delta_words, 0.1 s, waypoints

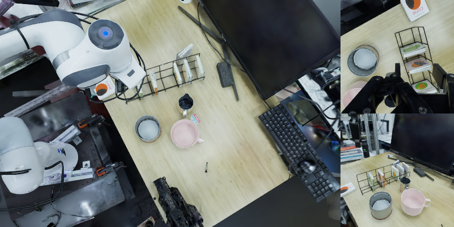R -163 762 302, -10 99 11, -2 -12 99, 55. Camera 1098, 0 97 22, 100 0 0

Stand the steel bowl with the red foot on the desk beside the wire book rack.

R right 28 down 37 near 25 tipnear 2 cw 6 tipright 1 close 11
